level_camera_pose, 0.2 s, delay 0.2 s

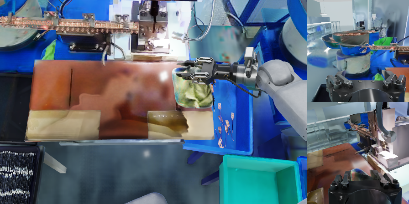R 138 779 454, -91 34 23, 30 15 94, 44. L -486 707 225, -6 26 96, 100 1 6, 88. Camera 866, 6 92 39, 100 -7 0
R535695364409534523530515594044 L378677306494526596600501506088

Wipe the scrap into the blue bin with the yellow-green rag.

R546695364409535524530515594038
